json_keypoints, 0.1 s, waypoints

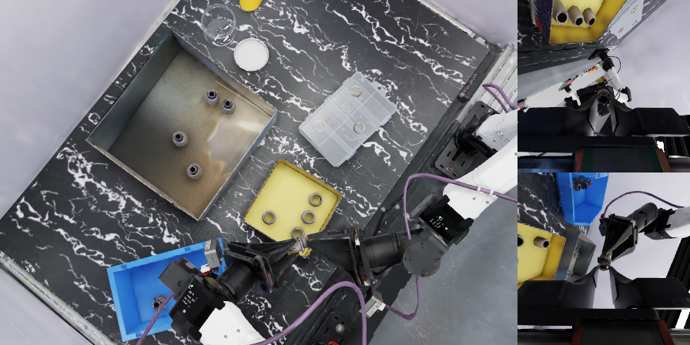R 176 121 213, 66 71 -23, -5 35 94, 26. L 211 158 213, -16 -82 -55, 68 -50 54, 25. Camera 274 166 1027, 8 -11 -99, -80 -59 0
{"right": {"points": [96.9, 35.2, 240.7, 177.5, 112.9, 191.7, 175.2, 128.9, 235.1]}, "left": {"points": [230.0, 255.9, 278.9, 226.0, 146.5, 224.9, 195.4, 168.9, 200.6]}}

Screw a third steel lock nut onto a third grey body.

{"right": {"points": [104.0, 30.6, 224.5, 183.2, 117.8, 199.7, 179.8, 123.9, 218.4]}, "left": {"points": [229.8, 254.8, 280.0, 216.8, 151.3, 219.7, 203.2, 161.2, 209.0]}}
